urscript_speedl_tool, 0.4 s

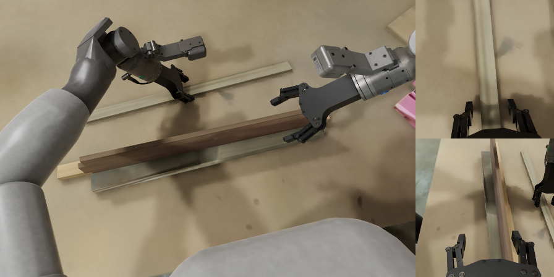R 144 562 263, -78 60 -17, -23 -1 97, 72. L -54 751 441, 51 84 15, 28 0 -96, 54. Camera 777, 0 93 37, 100 0 0

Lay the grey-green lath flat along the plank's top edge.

speedl(in_tool([0.000, 0.000, 0.000, 0.00, 0.00, 0.00]), a=5) # right
rq_move(2) # right
speedl(in_tool([-0.002, 0.001, 0.010, 0.01, 0.01, -0.01]), a=5) # left
rq_move(216) # left
